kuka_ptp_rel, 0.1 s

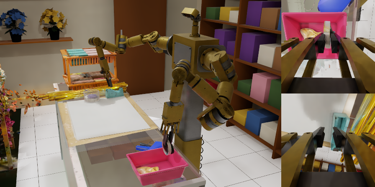R joints -41 26 68 -77 74 125 7, 400 -531 122, -22 10 -97, 15 -98 -14, 21. L joints 31 31 -67 -93 -84 121 50, 391 554 169, 1 -22 -98, -100 1 -1, 12. Camera 945 1675 872, -33 -88 -34, -94 35 0

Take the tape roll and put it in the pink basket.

R: PTP_REL {A1 0.06, A2 -0.09, A3 -0.07, A4 0.79, A5 -0.36, A6 0.05, A7 -0.27}
R: GRIP(22.1)
L: PTP_REL {A1 4.26, A2 0.15, A3 -0.55, A4 -0.40, A5 1.57, A6 -3.29, A7 1.21}
L: GRIP(0.0)
